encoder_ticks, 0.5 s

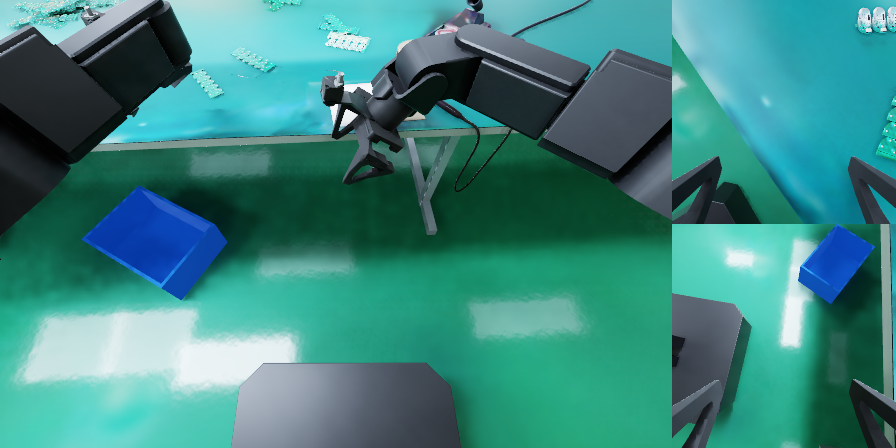R joints -63 21 73 -70 -61 55 49, 568 13 83, -11 59 -80, 98 18 0, 100. L joints 64 -27 -61 55 68 80 -54, 720 381 83, 27 42 -87, 84 -54 0, 99. Torso joints 100. Base. Camera 219 26 460, 50 0 -87, 0 -100 0
1328,2287,2873,1252,1349,2673,2610,100,2774,1745,1352,2673,2823,2958,1438,99,100,0,0,2048

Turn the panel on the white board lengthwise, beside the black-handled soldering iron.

1328,2287,2873,1252,1349,2673,2610,99,2774,1745,1352,2673,2823,2958,1438,99,100,24,-7,2044
